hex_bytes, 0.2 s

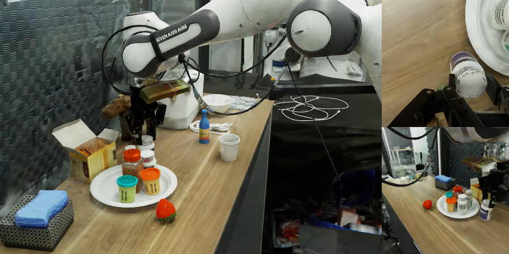R -126 489 1037, 0 100 0, -74 0 -68, 39. Camera 569, 0 40 92, 100 0 0

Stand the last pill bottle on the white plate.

7F58118017F97EC7E8FFF
